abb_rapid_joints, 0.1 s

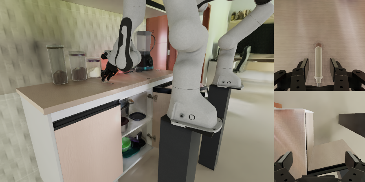R joints 0 -43 0 -144 1 102 44, 329 -377 684, 1 1 -100, -100 0 -2, 85. L joints 8 23 -16 -146 -21 207 -29, 575 353 399, 61 1 -79, 2 -100 1, 35. Camera -226 955 603, 63 -73 -29, -76 -65 0
T_ROB_R: MoveAbsJ [-0.3,-43.2,0.3,-144.2,0.8,102.0,44.5], vmax, fine, tool0;
T_ROB_R: g_MoveTo 84.9;
T_ROB_L: MoveAbsJ [7.9,22.8,-16.1,-145.8,-21.0,207.5,-29.3], vmax, fine, tool0;
T_ROB_L: g_MoveTo 35.4;

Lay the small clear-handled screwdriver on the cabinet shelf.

T_ROB_L: MoveAbsJ [7.8,24.0,-15.9,-145.6,-20.9,208.7,-29.1], vmax, fine, tool0;
T_ROB_L: g_MoveTo 35.7;
